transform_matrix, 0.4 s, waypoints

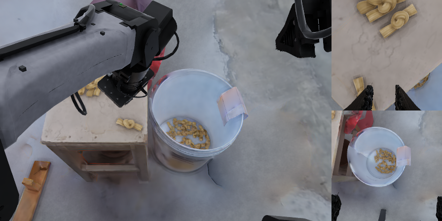R 277 -266 311, 49 3 -87, 3 -100 -1, 94. L 356 29 87, 28 18 -94, 68 -73 6, 24. Camera 54 0 553, 46 -12 -88, -13 -99 7
right matrix: 0.871 0.032 0.489 0.277 0.022 -0.999 0.028 -0.266 0.490 -0.014 -0.872 0.311; gripper: 0.094
left matrix: 0.679 0.681 0.275 0.356 0.659 -0.730 0.182 0.029 0.325 0.058 -0.944 0.087; gripper: 0.024

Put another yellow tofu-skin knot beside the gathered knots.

right matrix: 0.871 0.032 0.490 0.276 0.021 -0.999 0.028 -0.266 0.490 -0.014 -0.872 0.311
left matrix: 0.395 0.914 0.097 0.316 0.884 -0.406 0.231 0.022 0.250 -0.006 -0.968 0.085
